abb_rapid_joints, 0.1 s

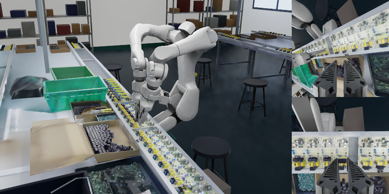R joints 21 18 -120 -68 19 13 63, 397 206 88, 5 2 -100, -1 100 2, 35. L joints -54 68 156 -75 104 -59 62, 451 417 190, 7 -47 -88, 28 86 -43, 26. Camera 906 1753 826, -32 -88 -34, -94 34 0
T_ROB_R: MoveAbsJ [20.6,17.6,-120.0,-68.1,19.4,12.5,62.6], vmax, fine, tool0;
T_ROB_R: g_MoveTo 34.6;
T_ROB_L: MoveAbsJ [-53.6,67.6,155.9,-75.2,104.4,-59.2,61.7], vmax, fine, tool0;
T_ROB_L: g_MoveTo 26.2;

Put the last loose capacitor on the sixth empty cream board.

T_ROB_R: MoveAbsJ [20.2,17.7,-120.3,-67.8,19.1,12.6,62.4], vmax, fine, tool0;
T_ROB_R: g_MoveTo 29.8;
T_ROB_L: g_MoveTo 27.0;
